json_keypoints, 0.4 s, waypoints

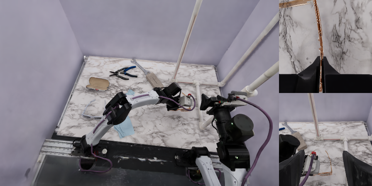R 208 -288 378, 100 5 2, 5 -100 -4, 66. L 294 -204 70, 3 -71 -71, -100 4 -8, 4. Camera -158 10 923, 54 3 -84, 9 -100 2
{"right": {"points": [88.2, -293.9, 375.3, 205.9, -245.3, 380.2, 210.1, -330.9, 376.3]}, "left": {"points": [290.0, -119.6, 155.4, 282.0, -203.8, 69.4, 305.6, -204.7, 71.4]}}

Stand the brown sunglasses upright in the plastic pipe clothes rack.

{"right": {"points": [86.9, -296.1, 373.0, 203.9, -245.7, 370.5, 209.3, -331.6, 370.7]}, "left": {"points": [291.0, -116.0, 126.9, 280.6, -197.7, 39.0, 300.6, -198.9, 40.0]}}
